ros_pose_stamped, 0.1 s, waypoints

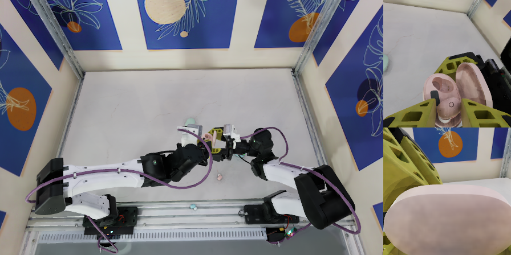R 214 -65 201, 17 99 0, 99 -17 -2, 58. L 198 -51 238, 75 -52 -42, -38 -85 37, 19. Camera -179 -9 961, 52 0 -86, -2 -100 -1
right_pose: {position: {x: 0.2140, y: -0.0646, z: 0.2014}, orientation: {x: -0.545, y: -0.449, z: -0.536, w: 0.462}}
right_gripper: {position: 0.0583}
left_pose: {position: {x: 0.1983, y: -0.0512, z: 0.2380}, orientation: {x: 0.840, y: -0.078, z: 0.468, w: 0.264}}
left_gripper: {position: 0.0193}

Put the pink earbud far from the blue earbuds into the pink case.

right_pose: {position: {x: 0.2140, y: -0.0647, z: 0.2021}, orientation: {x: -0.543, y: -0.450, z: -0.537, w: 0.463}}
right_gripper: {position: 0.0177}
left_pose: {position: {x: 0.1977, y: -0.0517, z: 0.2380}, orientation: {x: 0.840, y: -0.087, z: 0.466, w: 0.263}}
left_gripper: {position: 0.0151}
